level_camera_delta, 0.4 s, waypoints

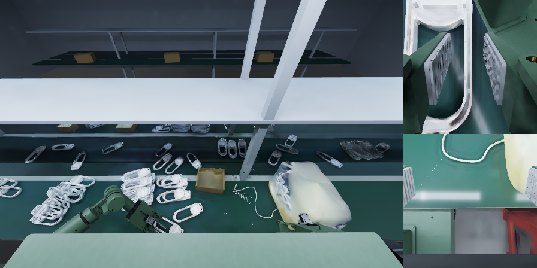R 370 686 170, 0 91 42, 100 0 0, 85. L -211 855 177, 46 86 -20, -40 0 -92, 28. Base. Camera 888, 0 68 73, 100 1 0

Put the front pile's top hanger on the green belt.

R500500500500500500500 L500486499499499499502 B500500500
